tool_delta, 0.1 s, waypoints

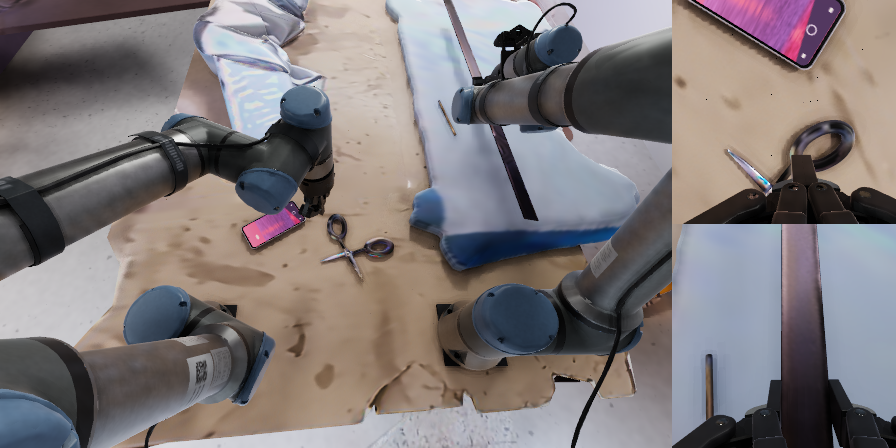R 420 627 760, -3 81 59, 100 0 5, 31. L -47 634 365, 0 100 0, 43 0 90, 0. Camera 762, -1 89 46, 100 1 0

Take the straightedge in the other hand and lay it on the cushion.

R467528561500500500469 L493484548500500500499
